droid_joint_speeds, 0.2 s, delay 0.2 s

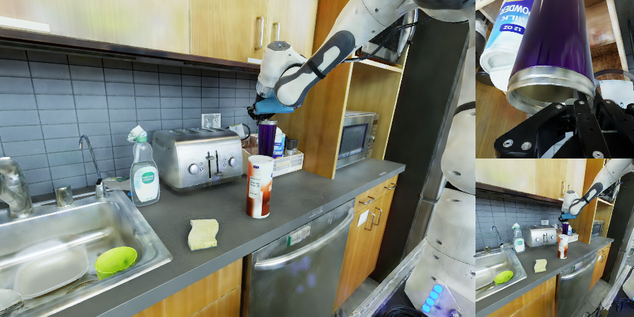R joints -2 6 -1 -117 -43 154 55, 695 -73 371, 54 -34 -77, 45 89 -7, 10. Camera -28 616 494, 75 -60 -28, -62 -79 4

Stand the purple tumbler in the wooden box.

[-0.02, -0.33, 0.08, -0.17, 0.29, -0.18, -0.35, 1.00]
